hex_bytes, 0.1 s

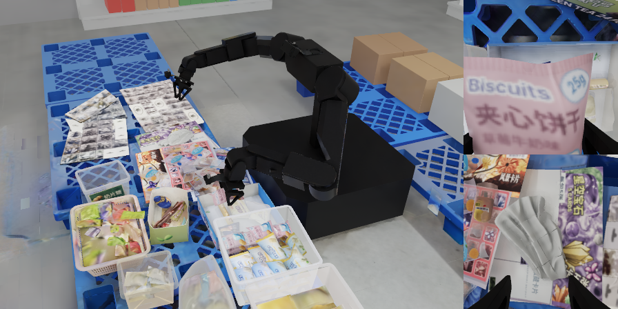R -257 1038 2011, -33 86 -39, -49 20 85, 47. L -17 1081 1310, -20 98 3, -32 -10 94, 70. Camera 1270, 0 56 83, 100 0 0

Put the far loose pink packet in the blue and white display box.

80080080080080080084F7DB8299187F28037F0560
